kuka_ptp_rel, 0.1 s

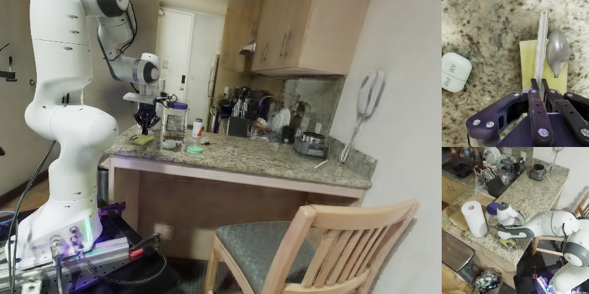R joints 20 -5 16 -134 1 126 5, 389 285 43, -3 -4 -100, -48 88 -2, 7. Camera -200 -662 349, 74 60 -29, 66 -74 16

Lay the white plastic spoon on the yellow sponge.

PTP_REL {A1 -0.04, A2 0.30, A3 0.08, A4 -0.16, A5 -0.09, A6 0.47, A7 -0.15}
GRIP(0.3)
